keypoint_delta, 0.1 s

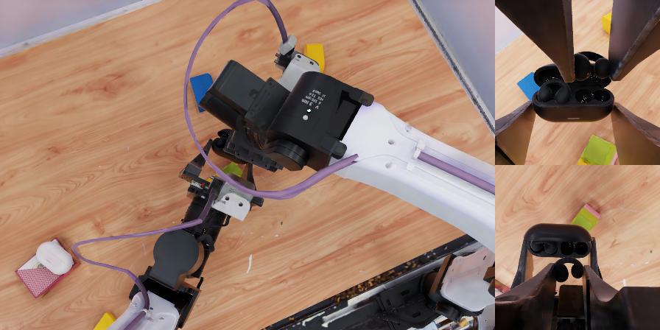R -1 581 187, -15 91 39, 91 28 -30, 26. L -29 626 186, 38 -1 92, 89 28 -37, 68. Camera 755, 0 96 26, 100 0 0

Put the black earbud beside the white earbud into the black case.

R500503500506502496498499499 L500500500488497505512504495
